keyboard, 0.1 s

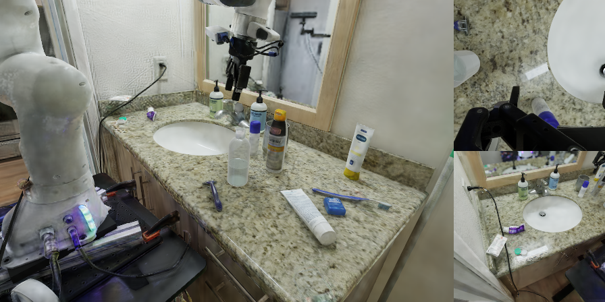R 18 167 735, -20 98 7, -22 -11 97, 88. Camera 382, 1 44 90, 100 -3 0

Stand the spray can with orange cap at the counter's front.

> d21 r2 s13 k1 e4 j1
